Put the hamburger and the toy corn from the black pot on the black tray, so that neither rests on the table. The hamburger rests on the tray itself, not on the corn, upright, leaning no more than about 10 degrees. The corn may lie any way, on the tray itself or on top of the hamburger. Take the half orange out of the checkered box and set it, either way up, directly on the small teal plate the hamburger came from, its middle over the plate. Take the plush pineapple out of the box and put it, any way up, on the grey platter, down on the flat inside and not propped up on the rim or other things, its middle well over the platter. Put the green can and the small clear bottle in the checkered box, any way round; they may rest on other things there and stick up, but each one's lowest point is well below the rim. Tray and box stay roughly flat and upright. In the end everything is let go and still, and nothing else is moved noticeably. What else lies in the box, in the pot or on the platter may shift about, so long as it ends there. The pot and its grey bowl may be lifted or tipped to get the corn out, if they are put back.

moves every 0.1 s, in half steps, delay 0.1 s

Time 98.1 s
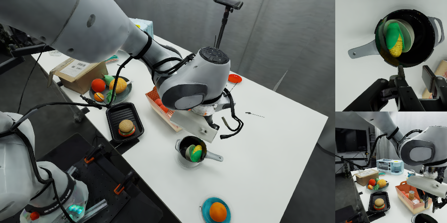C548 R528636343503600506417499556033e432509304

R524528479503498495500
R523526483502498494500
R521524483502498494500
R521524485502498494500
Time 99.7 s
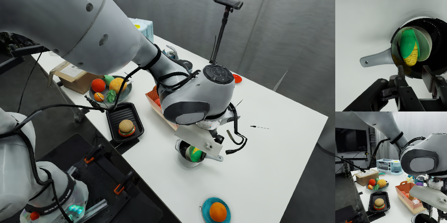C548 R533642337505600508417500555033e436510305

R499496504
R499496504
R499496504
R499496502
R499496502
R500496500
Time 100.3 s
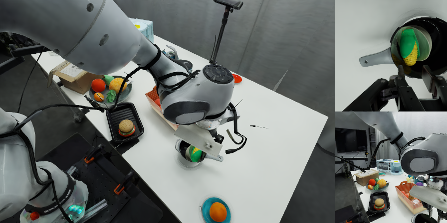C548 R533642337505600508416500555033e436510305

R500496500
R500496500
R496516499505490495500
R490536497509480488500
R486556496512474485500
R479572492511474482500
R485578496505480489500
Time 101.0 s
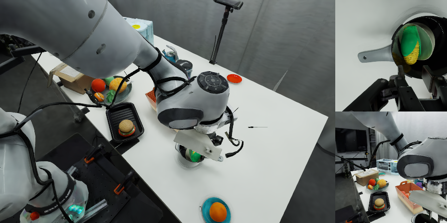C548 R533645338510598514412502548033e436511305

R492580498502488494500
R499566502499494498500
R505554503
R501538504498498499518
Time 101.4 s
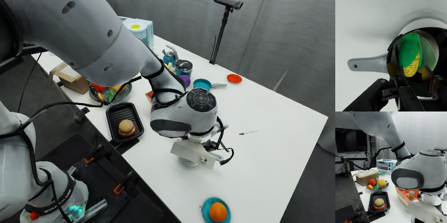C548 R531654338513598517410505543033e440513307

R496526507500498500518
R491518510500498500515
R487516511500498500505
R485520509
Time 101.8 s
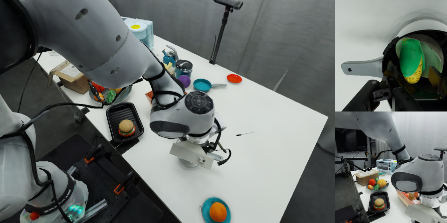C548 R530657339513598516409505542051e442514309

R484526506
R490536506500500500494
R495544505500500500494
R499546502
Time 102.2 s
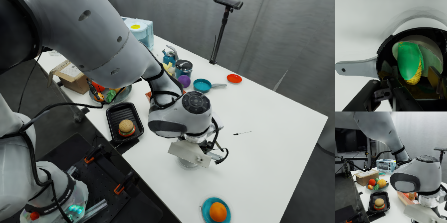C548 R529659341513598517410505542047e443514309

R504544501
R506534500
R506524502
R507516504
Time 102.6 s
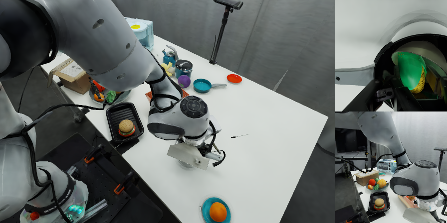C548 R528663340513598516410505543044e445516311

R507512504
R507512504
R505512503
R505512503500498500460
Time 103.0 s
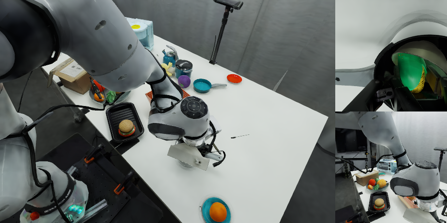C548 R528663341513598516410505542044e446516311

R504510501500498500460
R502506501500500500460
R500506500500500500461
R498506499500500500461
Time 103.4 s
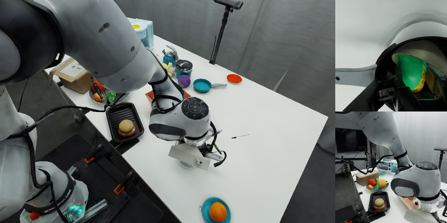C548 R529664341513598517409505542039e447517310

R498506499499500502461
R498506499
R498506499
R496506499
R496506499
R496484499
R496462499
R496436499
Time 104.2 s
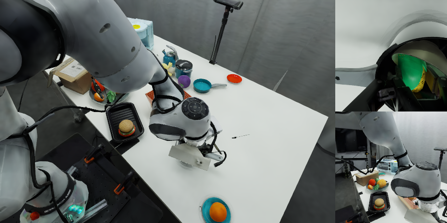C548 R529664341514598517409505542039e447517310

R496410499
R492376500
R487350501
R482374499
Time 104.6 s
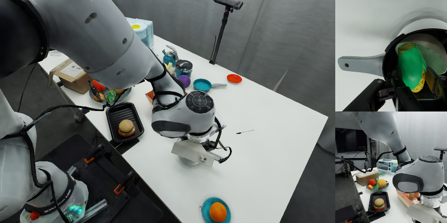C548 R531656341513598517409505541039e443514309

R478408496
R475446493
R473474491
R473486491
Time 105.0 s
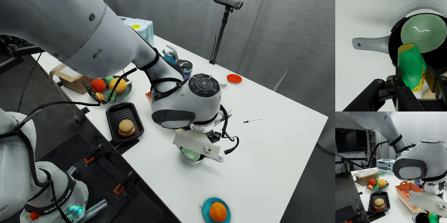C548 R532645342514597518409505541039e435510305

R477486494
R482484497
R490484497
R496490499
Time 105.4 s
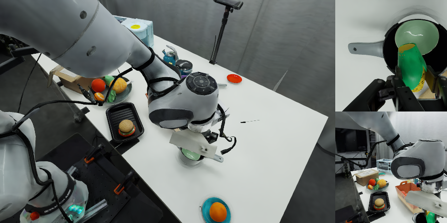C548 R529644341512598516409504542039e433510304

R501496498
hold
R504506501
R504506501
